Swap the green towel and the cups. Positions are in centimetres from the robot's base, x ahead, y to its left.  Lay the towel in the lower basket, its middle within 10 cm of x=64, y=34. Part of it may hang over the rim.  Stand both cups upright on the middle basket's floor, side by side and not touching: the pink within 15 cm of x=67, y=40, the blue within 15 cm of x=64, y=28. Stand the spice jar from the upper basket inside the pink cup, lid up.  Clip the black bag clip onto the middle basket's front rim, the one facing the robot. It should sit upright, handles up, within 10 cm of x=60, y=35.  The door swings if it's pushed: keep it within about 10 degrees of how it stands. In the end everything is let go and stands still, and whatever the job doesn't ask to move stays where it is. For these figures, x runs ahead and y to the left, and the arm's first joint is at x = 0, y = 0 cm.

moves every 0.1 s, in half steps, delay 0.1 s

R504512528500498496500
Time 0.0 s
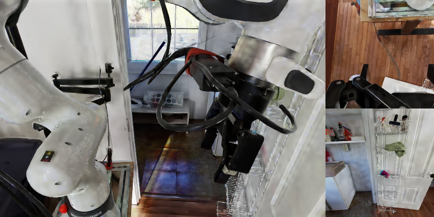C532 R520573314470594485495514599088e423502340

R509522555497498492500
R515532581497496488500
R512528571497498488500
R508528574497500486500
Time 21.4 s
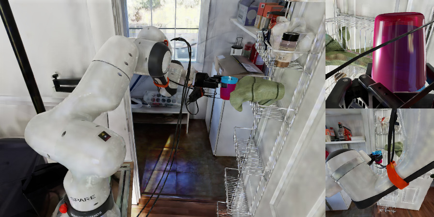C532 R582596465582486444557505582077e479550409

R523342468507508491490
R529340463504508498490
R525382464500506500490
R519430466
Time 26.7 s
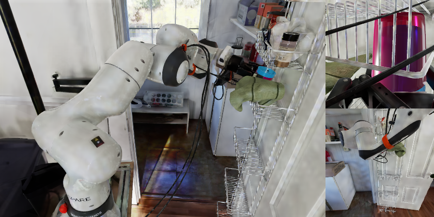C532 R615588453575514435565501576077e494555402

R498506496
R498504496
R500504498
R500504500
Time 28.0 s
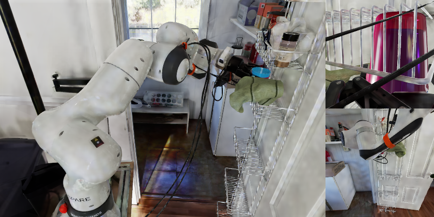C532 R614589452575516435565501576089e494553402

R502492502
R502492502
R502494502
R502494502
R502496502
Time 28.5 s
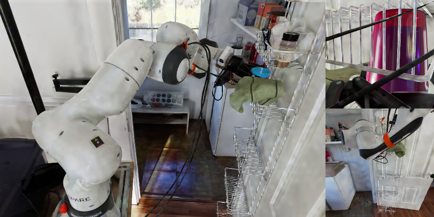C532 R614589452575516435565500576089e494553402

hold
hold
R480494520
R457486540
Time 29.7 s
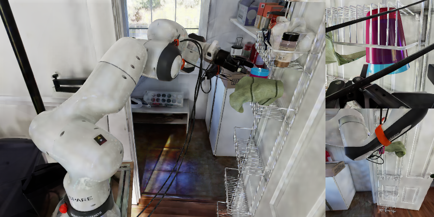C532 R600587464578516440560507580089e487549404

R401494472452472522500
R401490472452470522500
R411492468450472522500
R421494463448474521500
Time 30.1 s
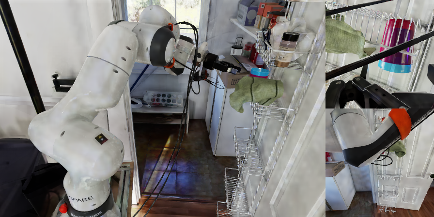C532 R587588463583513446549529582089e481537400

R436498459447480517460
R446502460445486513460
R457504462445492511460
R463504461444496507468
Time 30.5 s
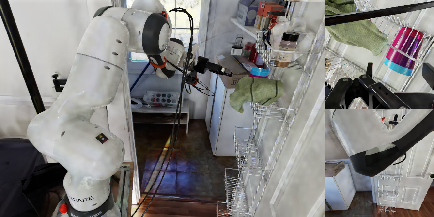C532 R578590460586509450539551576067e477529397

R467500461442502503477
R471496460440504501486
R475496462440508497500
R481498464439510495500
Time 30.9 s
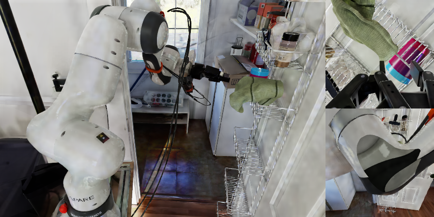C532 R574592455586500449537570561044e476529397

R485500465439512493500
R487502467439512493500
R489502469437514491500
R489502471437516491500
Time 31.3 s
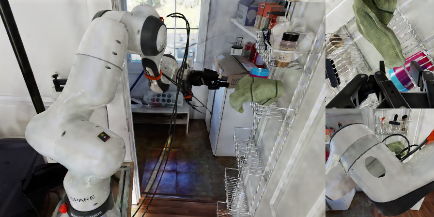C532 R572595450583486446539583539044e476533400

R490502473437516489500
R488500475439516489500
R488500475439514489500
R486498477439514489500
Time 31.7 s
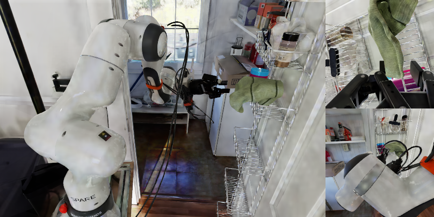C532 R572598445579470447542590512044e476539404

R486498477439514489500
R486496477439516489500
R487492487453512490500
R487490489457510490500
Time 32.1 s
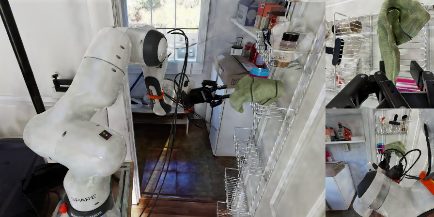C532 R571601440575455451544589486044e477544407

R485488491459510489500
R485486491459508489500
R488486497469506491500
R488486497469506491500
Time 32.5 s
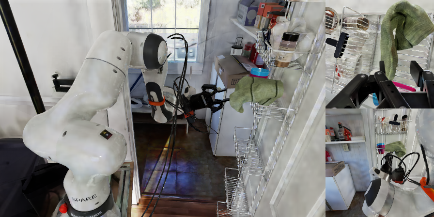C532 R571602438573448456544585471044e477547409

R486486497469506491500
R486486495465508491500
R486488495467506491500
R486486499473504490500
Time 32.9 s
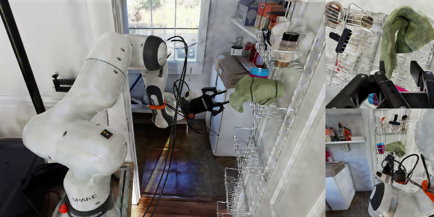C532 R571603436571442460543581460044e477549410

R488482503481502490500
R489480507487500491500
R489478509489500491500
R489478511491500493500
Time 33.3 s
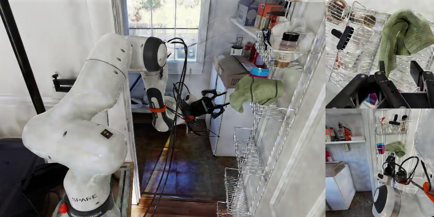C532 R570604436571440462543579456044e476550410

R489478509491500493500
R491484507493500493500
R494490504496500496500
R498496502
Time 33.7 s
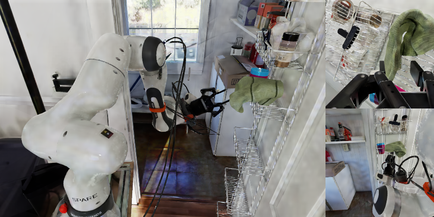C532 R569601437569437464545576454044e476550410

hold
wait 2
R513492489502498496500
R524484480505498494500
R534478475507496491500
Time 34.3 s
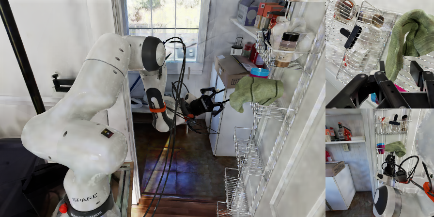C532 R570600436568436465546575453044e476550410

R538476471509496493500
R536478473510496495500
R536476473510496497500
R534476475510496499500
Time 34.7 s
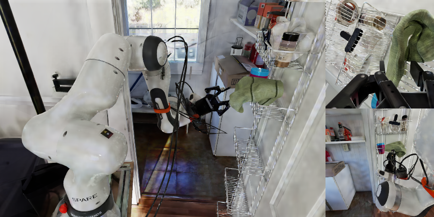C532 R575596433565432465550572452044e477549409

R534474477510496501500
R534474477510496503500
R534474477510496505500
R528484479509494507500
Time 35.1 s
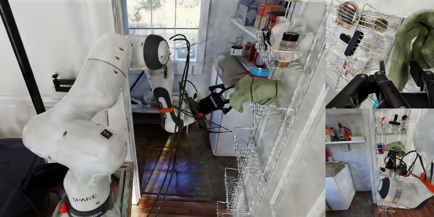C532 R577592431563431465551571452044e479548409

R523492484509494507500
R517500488509494509500
R515504491509494509500
R515504491509494509500
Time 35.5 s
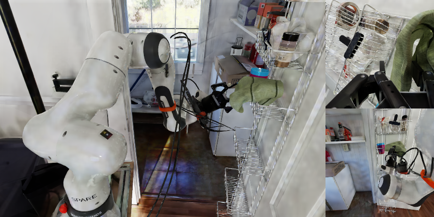C532 R578591431563431465552571453044e479547408

R515504491509494507500
R511502491509496507500
R509500491506498505500
R503500494
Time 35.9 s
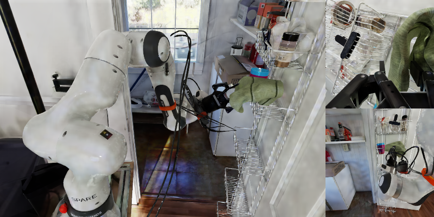C532 R580591430566434464550574456044e479545407

R500502498
R498504500
R498506502
R500504502
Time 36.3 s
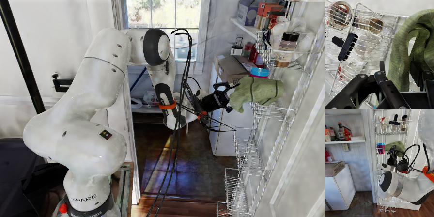C532 R580591429567435463549575457044e479544406

hold
R502502500500500498460
R502504500500500498460
R502504500500500498460
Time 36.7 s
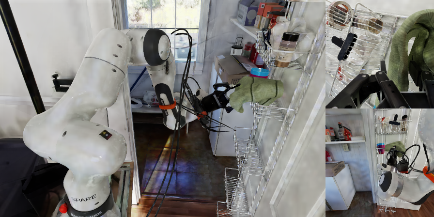C532 R580591429567435463549576457032e479544406

R502506500498500498469
R502508500498500498478
R504508498498500498486
R508496495500496498487
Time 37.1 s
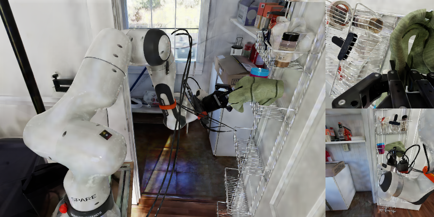C532 R580591429567435464550575457013e479544406

R512484497500492498487
R514468497500488498490
R518454496500484498490
R516440495500484500490
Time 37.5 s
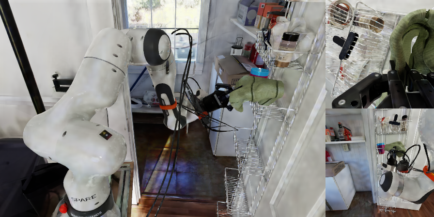C532 R581589430567434466552574458013e479542405

R512432499500484502490
R506426499500484504490
R500424500500486504490
R496440496498490504490
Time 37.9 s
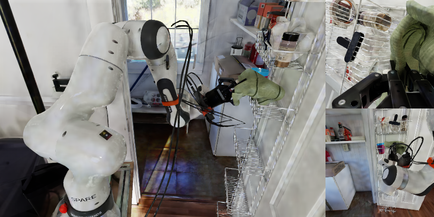C532 R583580430569434471556574463013e478536401

R496460494498494502490
R494478495
R494488497
R494488497
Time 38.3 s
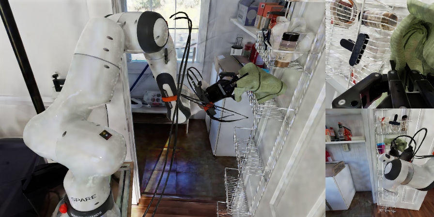C532 R583577430571435472555575465013e477532399

R494486499
R494486499
R494486499
R496488498
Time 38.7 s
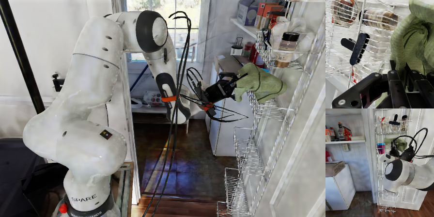C532 R583577430571435473556575464013e477531399

R496490496
R498492496
R498494496
R498494496
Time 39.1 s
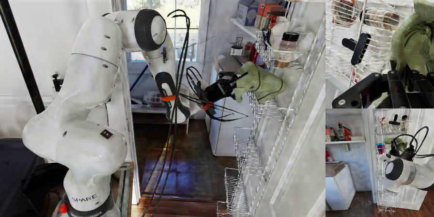C532 R583576430571435473556575465013e476531398

R498494496
R498496498
R498496498
R498498498
R498510498498502496490
R500522498497502494490
R500524498497502494490
R502532500497500490490
R504538502499500490490
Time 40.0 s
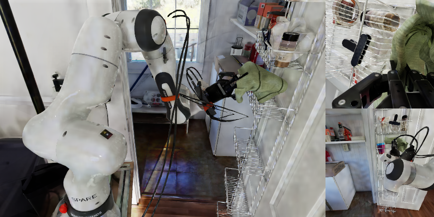C532 R583576429570434474556574463013e476531399

R506542503499500490490
R508538505501498492490
R513540507503496488490
R519540508503494486490
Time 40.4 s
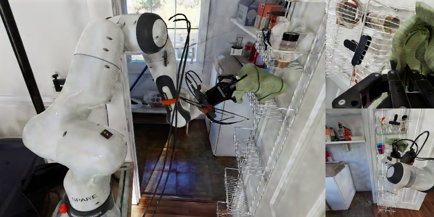C532 R582578428567431475559571461013e477534401

R519540510503494488490
R523542512503492484490
R525544514500490482490
R523542516501490486490
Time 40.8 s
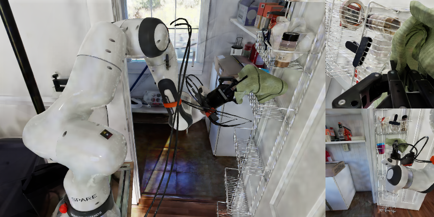C532 R583579428563426476563567461013e479538402

R521542516501492490490
R517538517503492494490
R515534517504492498490
R515532517504492498490
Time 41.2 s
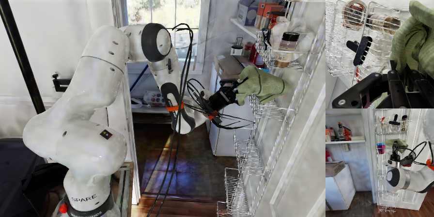C532 R583580428560424477566564461013e480541404

R515532515504492500490
R515530513502494500490
R513526509
R508518505
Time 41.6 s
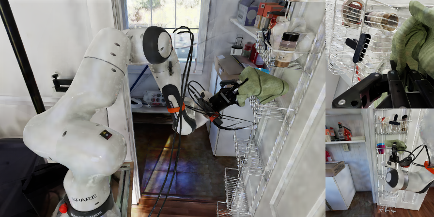C532 R585583429560423478568564463013e481544405

R504508502
hold
R498496500
R498496500
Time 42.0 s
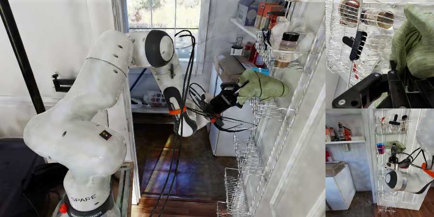C532 R586584430560423478568564464013e482546406

R498496498
R498496498
R498496498
R498496498
R498496498
R498496496
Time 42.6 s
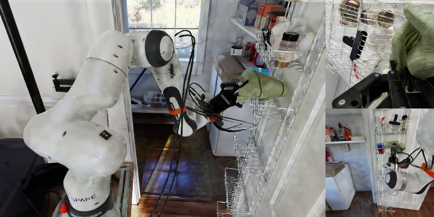C532 R585584430560423478568564464013e482545405

R500496496
R500498496
hold
hold
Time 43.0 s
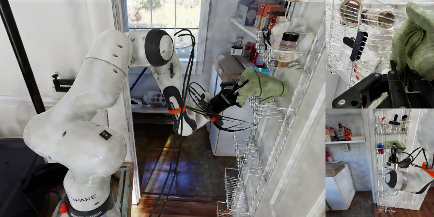C532 R585584429560424478568564464013e482545405

hold
hold
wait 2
R502490502500500498490
R502478502499500494490
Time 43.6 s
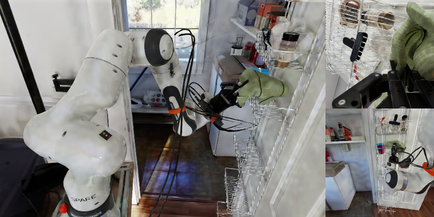C532 R585584429561424478568564464013e482544405

R502466502499500492490
R502458500497502490490
R500450498497502488490
R496446498497502488490
